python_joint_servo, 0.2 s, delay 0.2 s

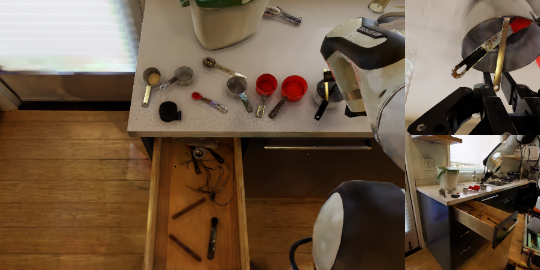R joints -23 21 -10 -110 50 156 -68, 623 -381 67, 55 -6 -83, 11 99 -1, 19. Camera 224 104 691, 44 -11 -89, -24 -97 0
arm.servo_j([-0.398, 0.375, -0.179, -1.924, 0.880, 2.724, -1.194])
arm.gripper.move(0.019)

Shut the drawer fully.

arm.servo_j([-0.356, 0.187, -0.232, -2.075, 0.738, 2.695, -1.072])
